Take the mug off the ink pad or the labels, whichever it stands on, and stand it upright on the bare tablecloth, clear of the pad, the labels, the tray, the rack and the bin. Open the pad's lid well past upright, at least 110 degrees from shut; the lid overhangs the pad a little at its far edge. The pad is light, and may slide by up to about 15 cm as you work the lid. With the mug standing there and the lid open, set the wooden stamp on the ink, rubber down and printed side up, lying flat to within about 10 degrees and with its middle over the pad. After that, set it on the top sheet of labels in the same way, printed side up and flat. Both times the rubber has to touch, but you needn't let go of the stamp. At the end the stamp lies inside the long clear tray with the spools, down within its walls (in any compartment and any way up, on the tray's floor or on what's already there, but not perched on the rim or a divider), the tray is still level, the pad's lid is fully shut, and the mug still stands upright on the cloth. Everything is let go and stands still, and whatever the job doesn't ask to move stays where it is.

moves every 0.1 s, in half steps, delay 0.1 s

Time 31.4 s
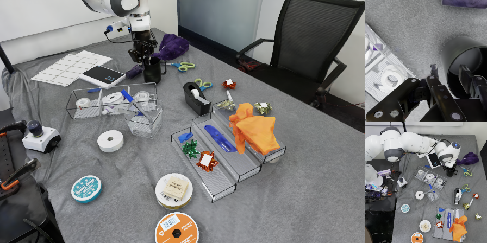C541 R457620477499600500555501583036e389502394

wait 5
R500474502
R500448502
R479418511494500504511
R455398517487500509511
R430424532485500511517
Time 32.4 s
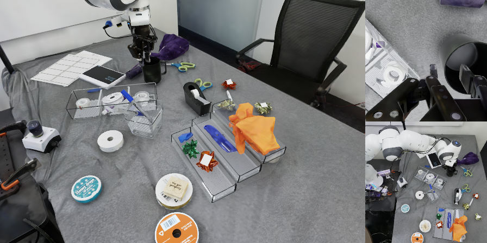C541 R457613477499600499555501583042e388500393

R417456545485502509509
R413492551486504507507
R413514551486504507508
R417520549486504507508
R423520550488506507507
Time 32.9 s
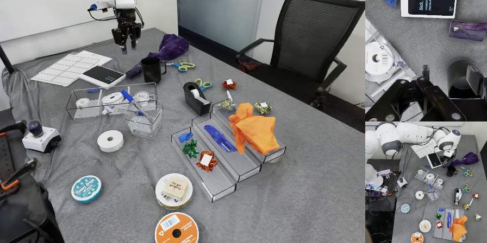C541 R441605484494599491553511584059e382496397

R425522554488506507508
R425522556488506507508
R427522558488506507507
R425524560488506507509
R425526560488506507509
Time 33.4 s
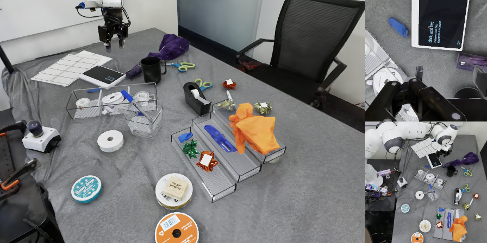C541 R424607491489598484552519583071e378499403

R425528560488506507509
R431544558488506507510
R435558556488506507508
R441568553488506507506
R457580544492506506500
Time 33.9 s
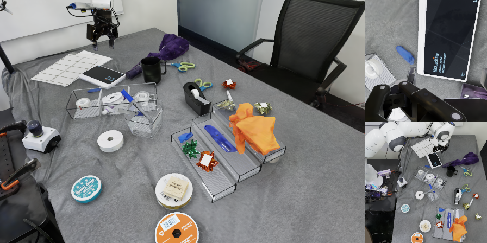C541 R409611499485596477551528581088e374506410

R474582537494506504500
R488576527496508502500
R497566524498508500500
R501554522498508498500
R503538522500506496500
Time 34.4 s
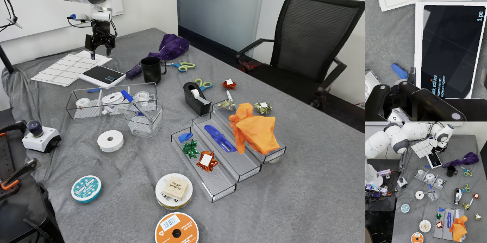C541 R403623501482595474550532580088e374516415

R503534524500506496500
R505532522500506496500
R507534520500506496500
R507538518500506496500
R507540518500504496500
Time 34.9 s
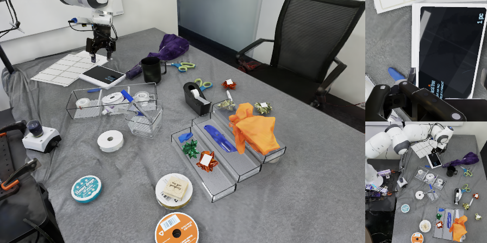C541 R403627502481595473551533580088e374519416

R507540518500504494500
R507534518500504494500
R507526518500504494500
R509520519500504494500
R509518519500504494500
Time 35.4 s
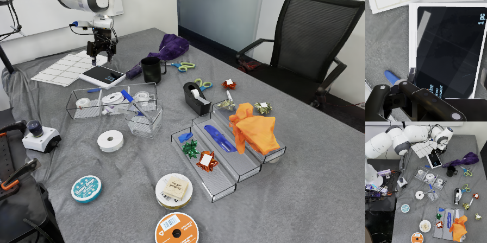C541 R402630502481594473551533580088e374521417

R509518519500504494500
R507516516500504496500
R505510514
R505504510
R506498504
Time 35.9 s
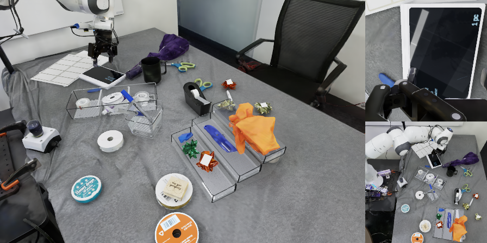C541 R403633504483595474552532579088e373524418

R504494498
R500494496
R498494494
R496496492
R496496492
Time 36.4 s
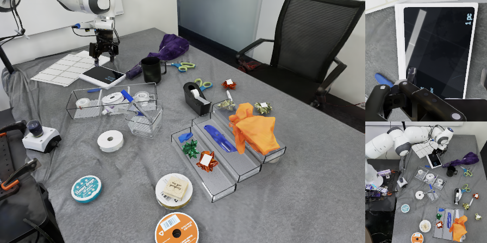C541 R404633505483595475553531579088e373525418

R496496494
R496496496
R498496496
R498496498
R498496498
R498496498
R498496498
R498496498
R498496498
hold
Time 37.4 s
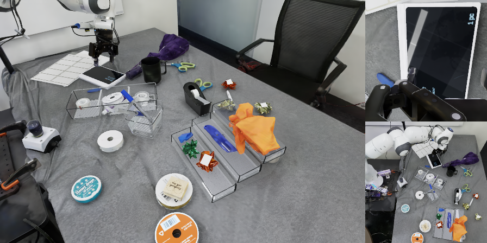C541 R404633505483595474553531579088e373525418

hold
hold
hold
hold
hold
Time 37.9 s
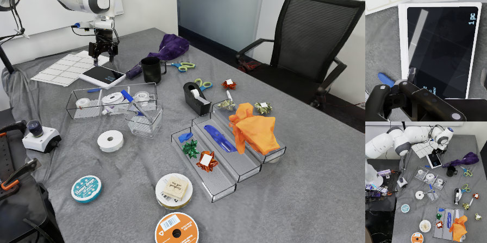C541 R404632504483595474553532579088e373525418

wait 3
R504506502
R506510502
R508516502
R510520503
R512526503
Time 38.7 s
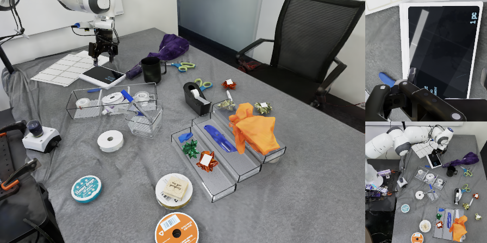C541 R404632504482595473553532579088e373524418

R514530505
R512534507
R512536509
R511536513
R511536515
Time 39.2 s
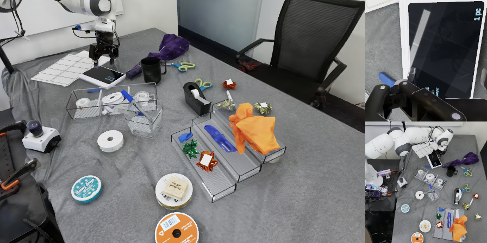C541 R404635502481594472553533578088e374525418

R513536517
R515538519
R515538519504500496500
R515538519504498496500
R515538519504498496500
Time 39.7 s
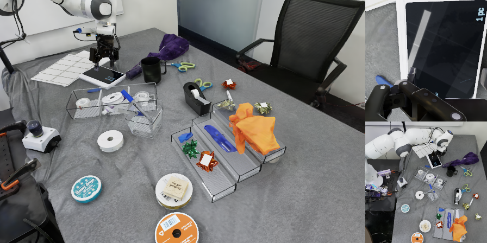C541 R403638502481594472553534578088e374527418

R515538519504498496500
R515538519504498496500
R515538519504498496500
R515538519504498494500
R515540519504498494500
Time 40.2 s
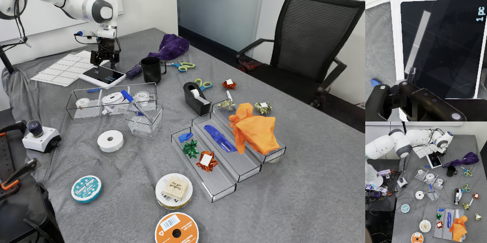C541 R403641502480594473554534577088e374529418

R513540517504498496500
R513538517504498496500
R513538515502498496500
R500500500500500500500
hold
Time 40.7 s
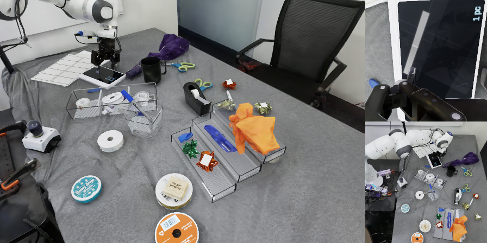C541 R404641503480594473554533578088e374530418

hold
hold
R504500498
R504502498
R504502500
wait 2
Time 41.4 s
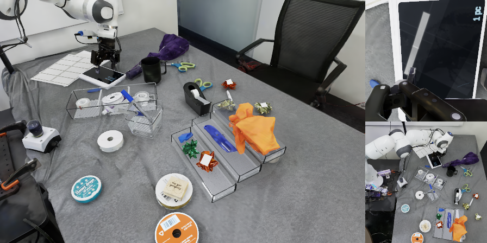C541 R404641502480594474554533577088e374530418

hold
hold
hold
hold
hold
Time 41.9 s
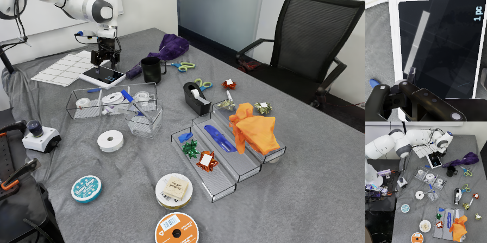C541 R404641502480594473554533577088e374530419

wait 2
R500500498
R498498496
R496498494
R495498490
R493498488
R491498483
R491498483
R489498481
R491494481
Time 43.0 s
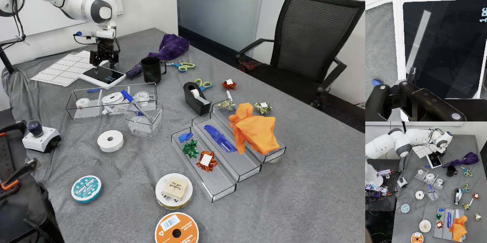C541 R403641501481594472553534578088e374528418

R491488481
R491484481
R491480481
R491478483
R491476483
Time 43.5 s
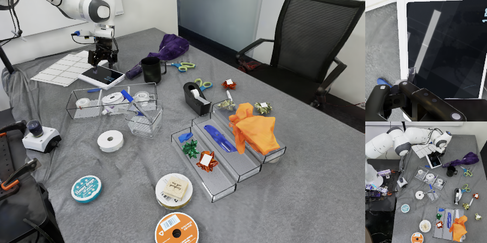C541 R402639499481594472553534578088e374524418

R491476483
R489474483
R489472483
R489472483
R487470483
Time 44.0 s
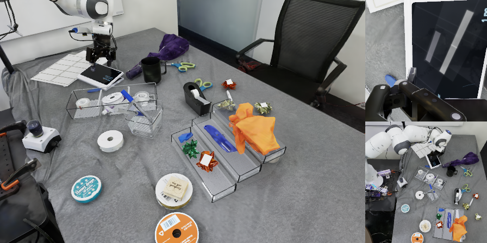C541 R401635498481594472553534578088e373519416

R487468483
R500478502
R511488519
R511496521
R509514519
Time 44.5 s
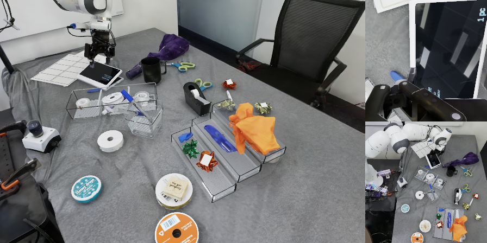C541 R401631498481594473553533578088e373516415

R507530516
R503542514
R501542512
R501536510
R501530510
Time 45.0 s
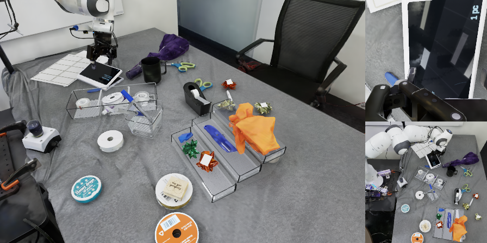C541 R402634499480594473553533578088e374519416

R501526510
R501526510
R500526508
R501522510
R501518512
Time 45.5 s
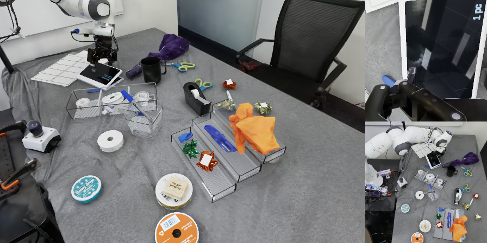C541 R402637498480594472553534577088e374522417

R503514512
R503512514
R505512514
R503512512
R504510508
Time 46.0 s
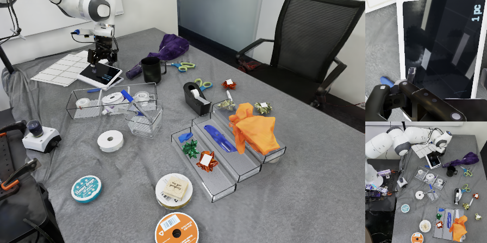C541 R402638499480594473553534577088e374523417

R502506504
hold
hold
hold
hold
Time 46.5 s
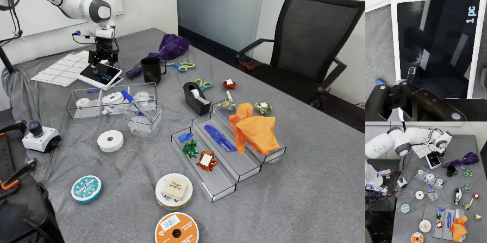C541 R402640500480594474554533578088e374524418

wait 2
R495500490
R491500483
R485500475
R482500467
R484486465
R484474463
R488464465
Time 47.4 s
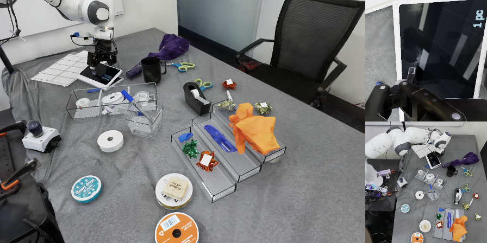C541 R400641499480595474553533578088e374522417

R492456469
R492448469
R490444469
R486438465
R480434461
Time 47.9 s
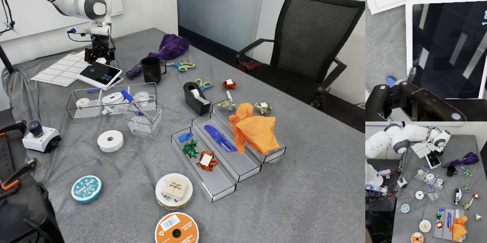C541 R400635497482595474553532579088e373516415

R475428452
R467424448500506502500
R461424440504506498494
R456424433510506497494
R448430423512506493490
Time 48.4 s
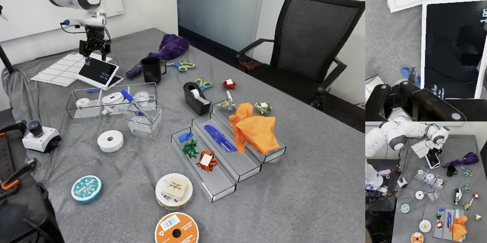C541 R398625494484595475552530580084e371504411

R443436411514506493495
R436448400515506491490
R432458392515506491494
R430476384517506491489
R432490384517506491494
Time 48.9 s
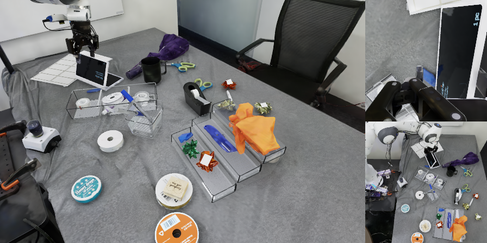C541 R391617486491598485553518583070e365487401

R446494401512506495495
R453504411510506495494
R460508424510506495494
R466512434510508495495
R471512438508506494500
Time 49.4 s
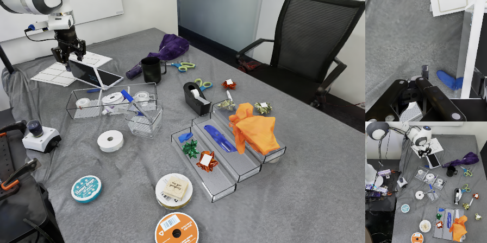C541 R384618474496600493554508584058e360477393

R479510447506506494500
R485508453506506494500
R488506457504506492500
R490506459504504492500
R492506461502504494500
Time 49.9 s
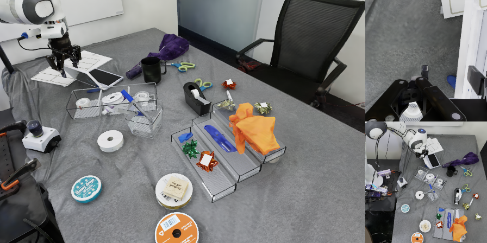C541 R380622470498600498554503584058e358475391

R490506463502504494500
R492502467502504494500
R494498472502504494500
R495494474
R497492476
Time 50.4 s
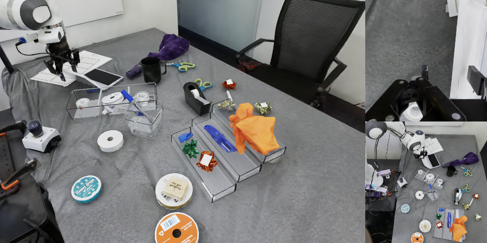C541 R379624468499600500554500584058e358475391

R497490476
R497490478
R497492480
R497494486
R498496492
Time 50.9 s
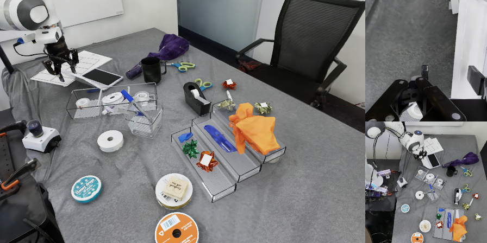C541 R379624465501600500556500583058e357474389

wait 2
R502504504
R500504504
R500504504
R500504504
R500504504
R500504504
R500504504
R500504504
R502504504
R502504504
R502504504
R502502504
hold
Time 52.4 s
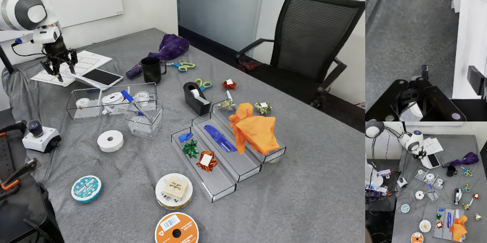C541 R379623464501600500556499583058e356473389

hold
hold
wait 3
R500468498
R500438500
R500390498
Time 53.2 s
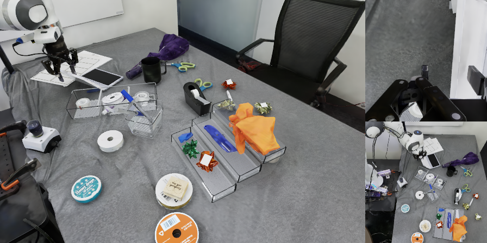C541 R379623466501600500556499583058e356472388

R498350494
R520344463
R542354432498496504500
R555402407498494504500
R556448395498494504500
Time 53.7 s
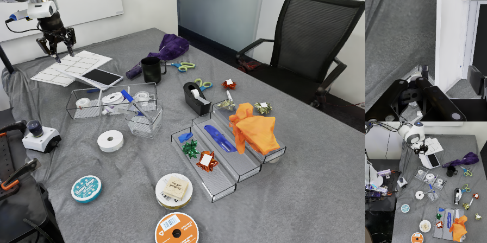C541 R385601465503600500556498583058e349466377

R552480393498494504500
R531496414498496506500
R531496420500496506500
R534494422502496506500
R543490416502494504500
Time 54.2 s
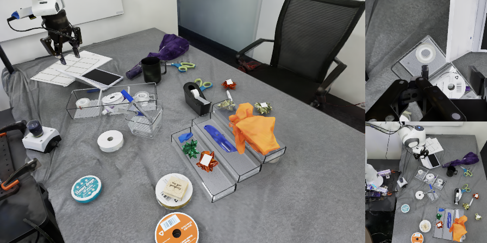C541 R396598451502600498555500584058e346462369

R534490428504496504500
R536490426504496502500
R538490426504496502500
R545490420504494502500
R536490432504494502500
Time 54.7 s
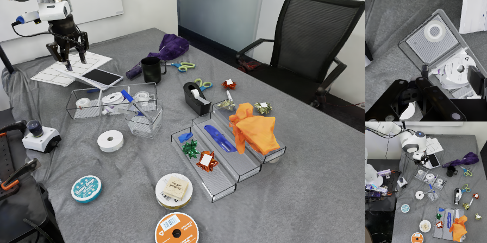C541 R406598438502600498553501585058e346462366

R536492432506496502505
R538492430506496502505
R544492424506494502500
R534492436504496502500
R536492434506496502500
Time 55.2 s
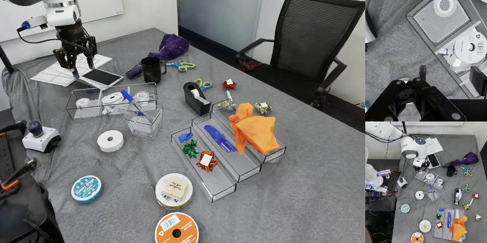C541 R416598426501600498552501585063e347461363

R536492434506494502500
R544492426506494502500
R534492438506496502500
R536492438506496500500
R540492438506496500500
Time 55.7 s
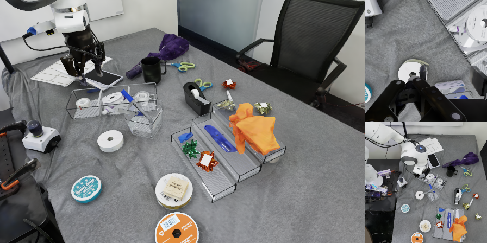C541 R426598414501600498551502586063e349461360

R546492432504494500500
R539494442504494502500
R543494440504494502500
R547496441504494502500
R556498435504494502500
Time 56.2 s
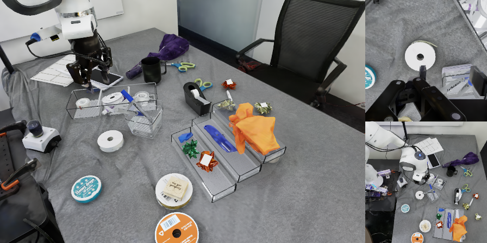C541 R435597403502600498549501587063e350461358

R545500446504496502500
R549502445504496504506
R551504443504494504506
R558504437504494504500
R547504449504496504500
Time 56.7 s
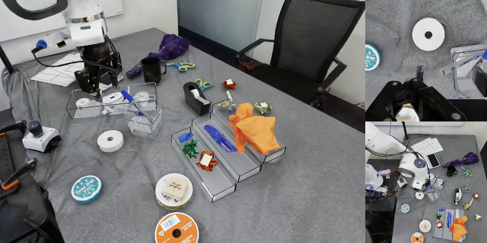C541 R445596391503600498548500588069e353462357

R547504447504496506500
R549502447504496506500
R554502439504494506500
R545502450504496506500
R547502447504496506500
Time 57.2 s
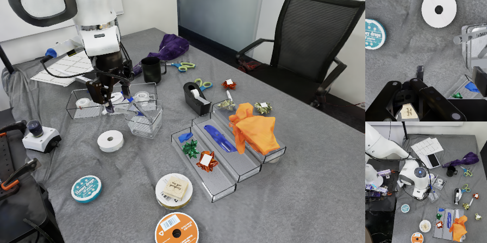C541 R455597379503600498546501589069e359464357

R549502447506494506500
R556502439506494506500
R545502450506494506500
R547502449506496506500
R551502447506494506500
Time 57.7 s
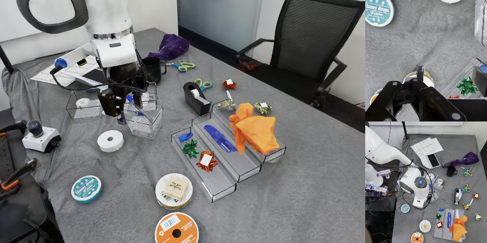C541 R465597367503600497545501589069e365466357

R557502441506494504500
R549502451506496504500
R549506449506496504505
R553506449506494506505
R559506443506494506500
